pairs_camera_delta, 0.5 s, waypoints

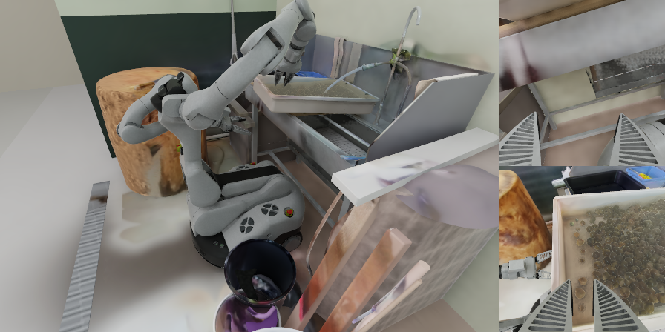R 148 -396 1203, -14 31 94, 99 4 14, 32. L -15 -240 1529, 87 9 48, 25 75 -61, 119. Camera 1314, 0 -83 -56

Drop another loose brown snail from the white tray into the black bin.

R: position x=-7 y=+52 z=+85 rotation rx=-12.7 ry=-10.8 rz=-7.3 grip=+2
